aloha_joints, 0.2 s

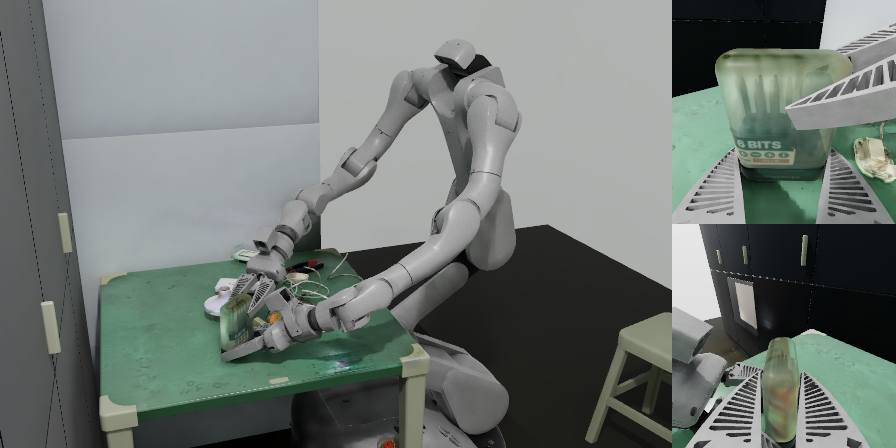R joints -40 -11 -49 -74 27 -22 5, 666 189 105, 63 66 -41, 72 -69 1, 49. L joints 47 25 11 -47 -6 -2 -49, 679 204 14, 63 -60 -48, -69 -72 0, 113. Camera 955 1693 877, -32 -88 -34, -94 34 0
[0.818, 0.430, 0.189, -0.820, -0.101, -0.033, -0.860, 0.94, -0.696, -0.191, -0.860, -1.297, 0.467, -0.389, 0.082, 0.41]

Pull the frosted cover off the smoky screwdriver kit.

[0.818, 0.430, 0.190, -0.820, -0.101, -0.033, -0.861, 0.85, -0.689, -0.216, -0.833, -1.412, 0.496, -0.486, 0.063, 0.33]
